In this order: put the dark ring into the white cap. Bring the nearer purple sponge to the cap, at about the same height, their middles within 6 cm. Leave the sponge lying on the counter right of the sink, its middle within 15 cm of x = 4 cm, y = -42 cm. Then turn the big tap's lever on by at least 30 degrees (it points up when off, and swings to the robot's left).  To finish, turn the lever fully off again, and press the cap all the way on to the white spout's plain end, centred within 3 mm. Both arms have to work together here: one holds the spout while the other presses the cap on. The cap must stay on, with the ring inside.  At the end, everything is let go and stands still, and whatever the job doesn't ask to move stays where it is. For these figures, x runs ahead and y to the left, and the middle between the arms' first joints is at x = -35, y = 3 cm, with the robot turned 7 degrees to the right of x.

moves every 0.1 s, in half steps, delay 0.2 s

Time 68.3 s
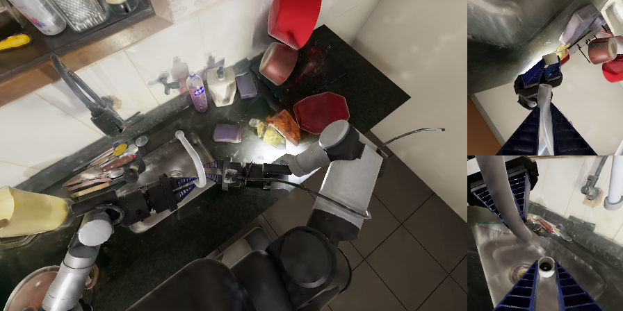C572 R463663288400500507507469595025e567602289 L467652278578539549477444580017e390633182

R502464489 L518480507496490489490
R503476497 L506490505498494493490
R498486499 L504496498
R497490500
R497490500 L500496500
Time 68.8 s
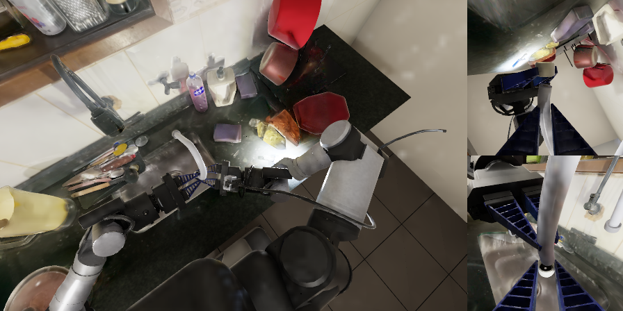C572 R462658283400495506507467594025e568602289 L470648280575533558459454579017e391635180

R497490500 L500496500
R497490500 L500496503
R497492500
R497494500
hold
hold
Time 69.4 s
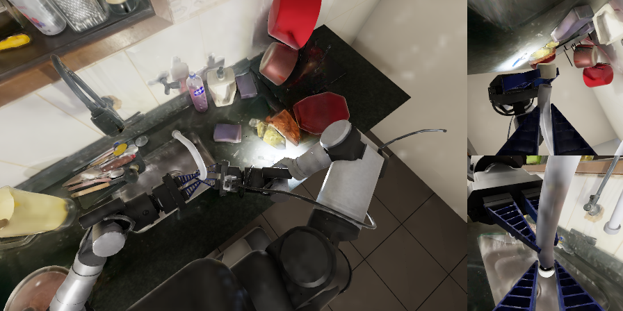C572 R462657283400495506507466594025e568602289 L471648280575533558459454579017e391635180

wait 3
R506496500
R511492499
R511492499
R508492497
R507490495
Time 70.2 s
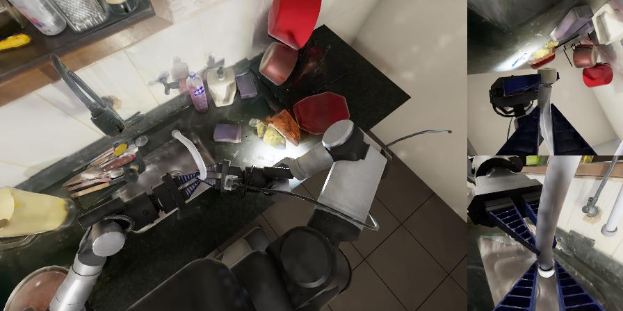C572 R463655283400494506508466594025e569601288 L470648280575533558459454579017e391635180

R505490494
R505490494
R505490494
R505488494
R505488494
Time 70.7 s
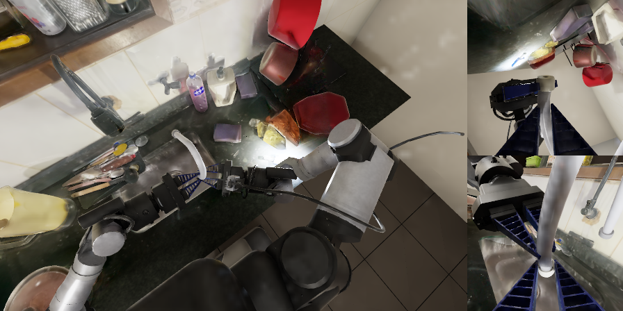C572 R464653282400494506508466594025e571599287 L470647280575533558459454579017e391635180

R501494496
R500496497
R498500499 L497504500
R497502500
hold
hold
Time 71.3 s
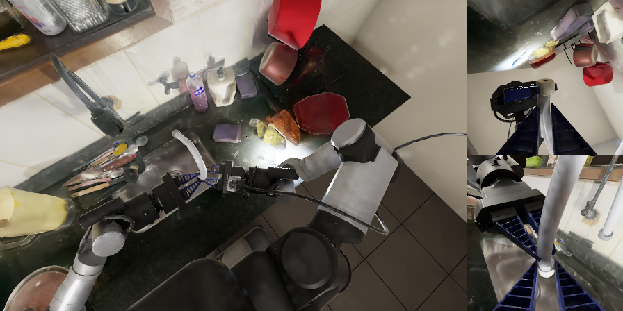C572 R465652282400495506507466594025e572597287 L471647280575533558459454579017e391635180

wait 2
R498500499499500502516
R500500500499500502516
R500500500500500500513
R502504501 L504494498
R502504501 L504494498
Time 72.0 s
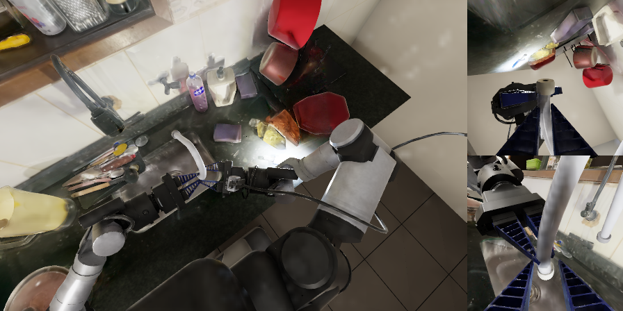C572 R465651282400493506508467594039e571598287 L470648280575533558459455579017e391635180

L503494500
hold
R514502499
R531504498
R559504511
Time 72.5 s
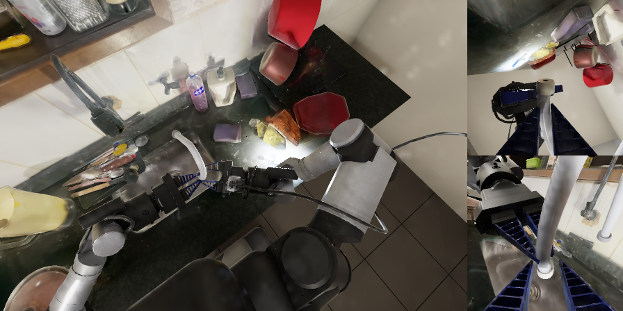C572 R465652282400494506507466594040e572597286 L470648280575533558459454579017e391635180

R579502525
R594502554 L497502497502504504490
R599498572 L495506493503508508490
R589496574 L485516490508516515490
R577496564 L477524483513524522490
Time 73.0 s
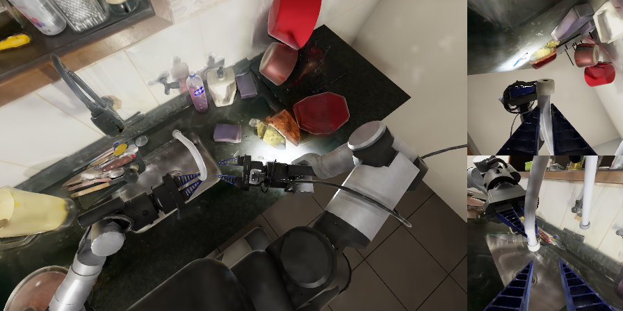C572 R483651289400494505507468594040e579592282 L470648280575534556462453580017e391635180

R553498543 L470532480516534527490
R535500527 L468536475520540533490
R515500510 L466536476521540534490
R505500504 L465536473521542534490
L465536473521542534490
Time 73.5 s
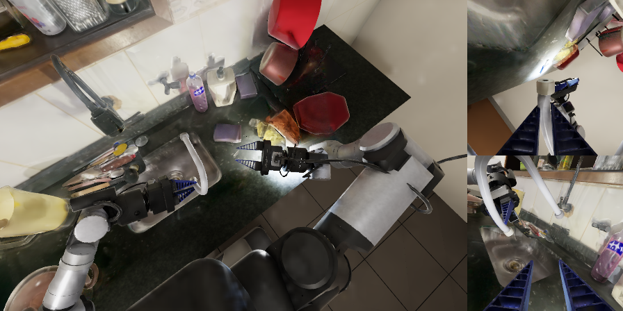C572 R498650300400494506508467594040e582589279 L464655273580546539500435576017e391632185

L468536473520542535490
L470536474520542535490
L473532477520542535490
L474530478520542535490
L476526479521544534490
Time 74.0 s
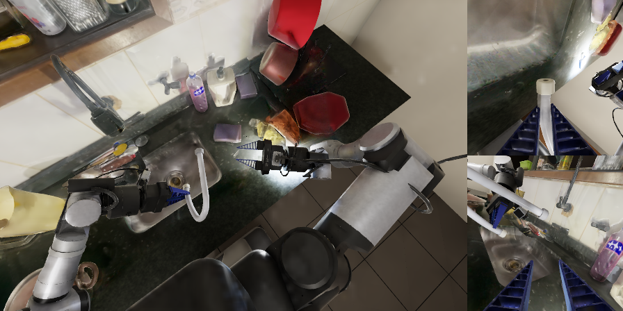C572 R498651301400494506508467594040e582589279 L456664266573565519549430552017e391626192

L479524482521544534490
L482522482521544537490
L486518483521544537490
L486516485521544537490e506488518
L488514487523544535490e507488516
